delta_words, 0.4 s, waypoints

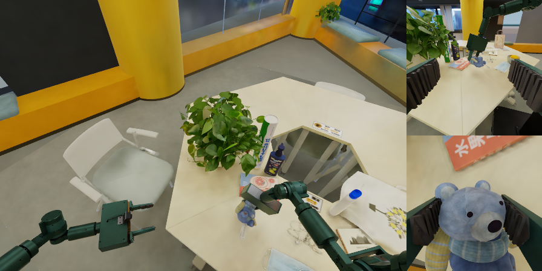R 224 900 401, -13 95 29, 83 26 -49, 59. L -198 730 274, 96 10 26, 26 0 -97, 80. Base. Camera 1003, 0 73 69, 100 0 0

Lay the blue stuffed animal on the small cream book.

R right 132 up 1 near 36 cw 16 close 41 L right 0 tipaway 0 close 1 B500500500
